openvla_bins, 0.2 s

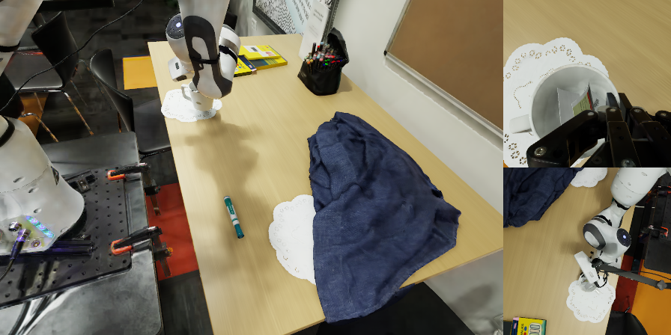R -141 -276 991, 9 17 98, 88 45 -16, 8. Camera 650, 8 -69 -72

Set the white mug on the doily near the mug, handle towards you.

119 117 138 130 108 106 0
